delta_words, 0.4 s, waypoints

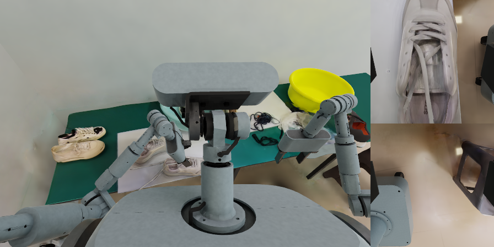R 456 696 400, 1 100 -3, 100 -1 2, 88. L 14 747 446, 37 93 5, 14 0 -99, 88. Camera 885, 1 76 65, 100 -1 0

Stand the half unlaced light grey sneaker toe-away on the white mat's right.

R right 0 L right 3 down 85 away 1 tipaway 1 cw 1 tipright 1
